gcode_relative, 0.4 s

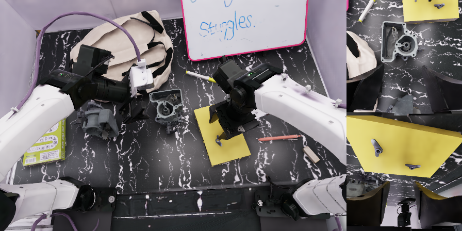R 213 -107 80, -3 6 -100, -90 -43 0, 54. L 272 117 139, 14 -74 -65, -98 -20 2, 82. Camera 9 -19 717, 36 8 -93, 2 -100 -8

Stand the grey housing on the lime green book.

T1 G91 G1 X-6.7 Y-6.7 Z-6.6 A-1.6 B-0.3 C0.9 S53.6
T2 G91 G1 X3.3 Y-10.3 Z-3.0 A-0.1 B-0.7 C-3.9 S81.4
